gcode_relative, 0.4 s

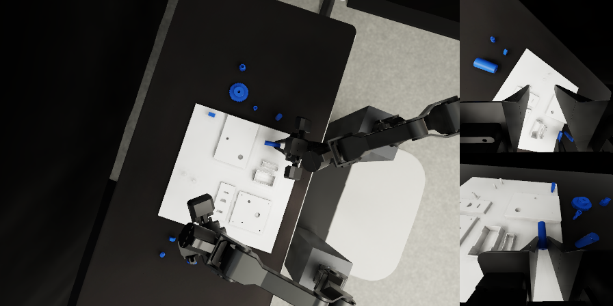R 303 -79 55, 76 12 -64, 18 -98 3, 11. L 441 203 198, 48 -8 -88, 53 -77 36, 41. Camera 414 40 1196, 2 -4 -100, -93 -38 0

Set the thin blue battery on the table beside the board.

T1 G91 G1 X52.4 Y81.0 Z41.5 A-3.1 B-8.7 C10.5 S0.0
T2 G91 G1 X0.0 Y0.0 Z0.0 A0.0 B0.0 C0.0 S41.9
